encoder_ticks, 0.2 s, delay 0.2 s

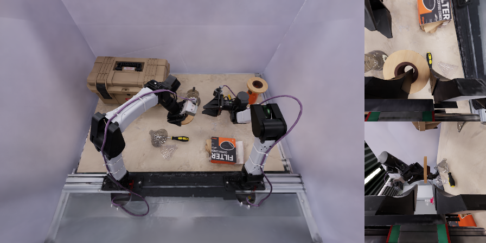R joints 3 116 50 68 -81 93, 346 -112 161, 10 99 0, -2 0 -100, 42. L joints -36 106 96 -63 37 63, 275 10 162, -18 -61 -77, -96 27 1, 44. Camera -110 11 854, 48 -1 -88, 0 -100 1
2083,3365,2618,2827,1129,3111,42,1635,3254,3140,1330,2472,2768,44

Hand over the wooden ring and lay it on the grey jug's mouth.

2177,3329,2582,2787,1228,3081,42,1635,3254,3140,1333,2472,2768,0
